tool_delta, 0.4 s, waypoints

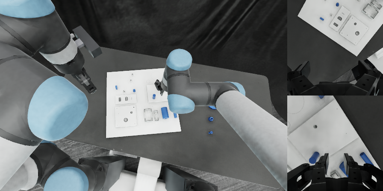R 111 662 272, -1 100 0, 87 0 -50, 28. L -198 435 228, -2 100 1, 65 2 -76, 85. Camera 758, 0 93 37, 100 0 0

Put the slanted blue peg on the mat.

R484450509500500500501 L500500500
